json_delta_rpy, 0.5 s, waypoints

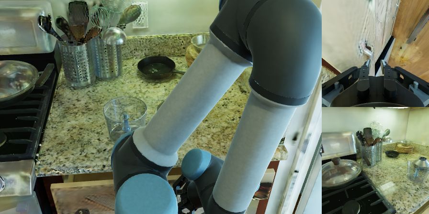R 247 -71 -95, 34 61 -71, -89 -4 -46, 28. Camera -421 -6 763, 80 -4 -60, -5 -100 0

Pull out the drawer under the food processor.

{"arm": {"position": {"x": -6.7, "y": -0.3, "z": 1.6}, "rotation": {"roll": -0.8, "pitch": 2.0, "yaw": -0.5}}}
